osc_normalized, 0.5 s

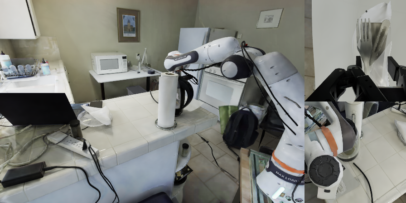R 608 -303 17, -25 10 -96, 34 94 1, 46. Camera 275 674 468, 45 -79 -42, -86 -50 3

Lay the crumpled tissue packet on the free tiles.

[-0.004, -0.002, 0.002, 0.005, -0.003, -0.005, 1.00]
